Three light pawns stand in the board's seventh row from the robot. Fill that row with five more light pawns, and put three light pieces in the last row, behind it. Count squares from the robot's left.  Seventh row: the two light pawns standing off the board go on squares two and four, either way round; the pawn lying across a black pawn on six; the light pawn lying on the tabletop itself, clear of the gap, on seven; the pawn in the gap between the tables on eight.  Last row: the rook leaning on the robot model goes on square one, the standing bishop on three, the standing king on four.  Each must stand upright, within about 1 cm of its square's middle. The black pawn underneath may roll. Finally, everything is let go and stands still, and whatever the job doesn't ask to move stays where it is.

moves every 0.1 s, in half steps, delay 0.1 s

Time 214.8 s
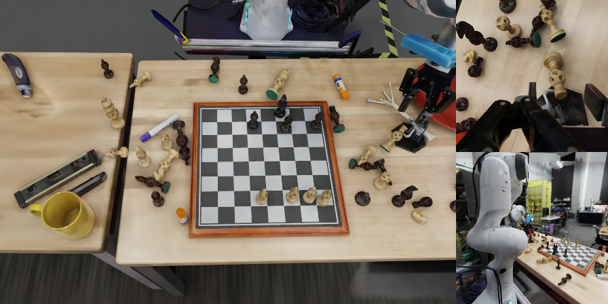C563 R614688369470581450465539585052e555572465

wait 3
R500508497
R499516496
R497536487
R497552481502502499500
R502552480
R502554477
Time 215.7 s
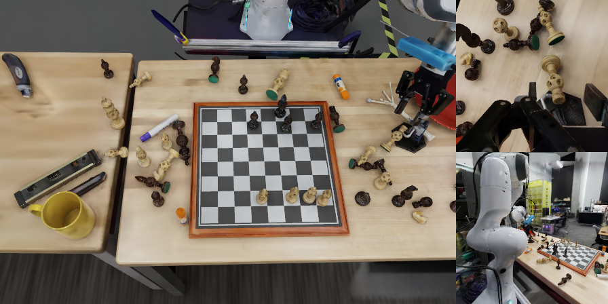C563 R612691369469581450465539585052e556573464

R502550475
R502544472
R504540471
R506530474
R508526475
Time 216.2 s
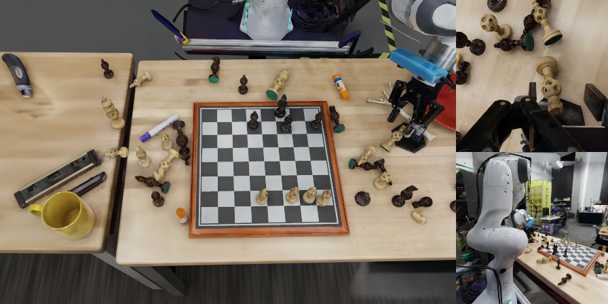C563 R610698367469581451465539585052e557575460

R508524475
R508524475
R505526475
R506526476
R506524476
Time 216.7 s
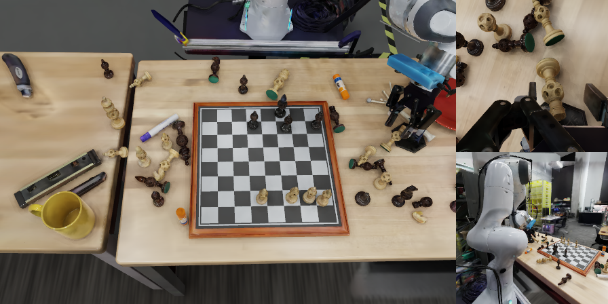C563 R610701366469581450465539585052e558576458

R508520478
R509516479
R510514481
R511512483
R510510487
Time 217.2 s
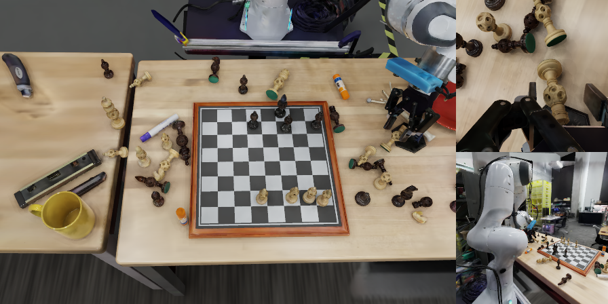C563 R609702364469581451465539585052e559576457

R508508491
R506506498
R504502502
R503498503
R500496503
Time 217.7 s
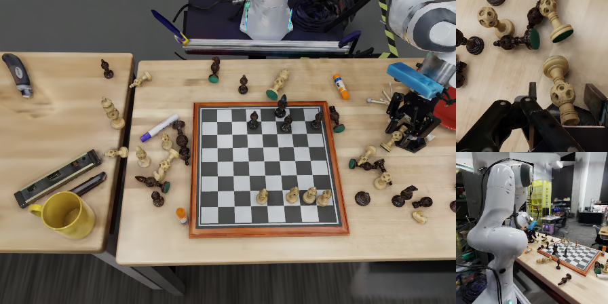C563 R611704362470582451466539586052e560578455

R497496503
R496496501
R496496501
R497496503
R497496503
R497496503
R497496503
R497496503
R497496503
R497498503
R495498504
R495500504
R495500504
R497500503
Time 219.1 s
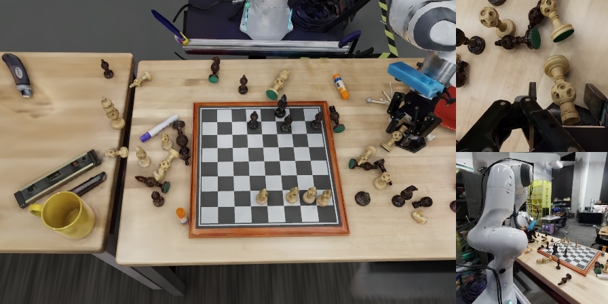C563 R611704362470582451466539586052e560578455

hold
hold
hold
R500500500502500499460
R500500500502500499460
R500500500502500499460
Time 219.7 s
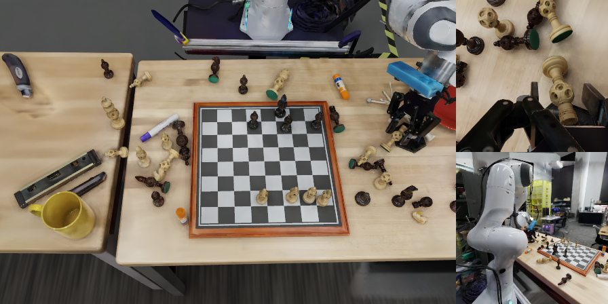C563 R611703363470582451466539586044e559577455

R500500500503500500462
R501502502503500500471
R501502502503500500475
R501502502503500500475
R501502502503500500475
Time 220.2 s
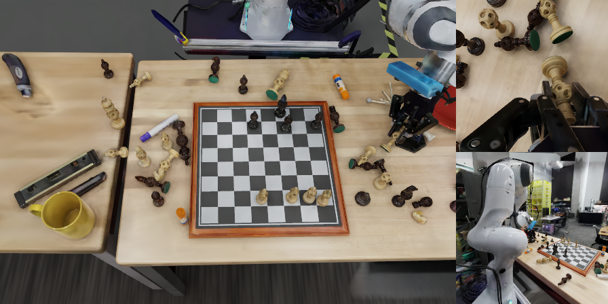C563 R610703363470582451466539586025e559577455

hold
hold
hold
hold
R502492499
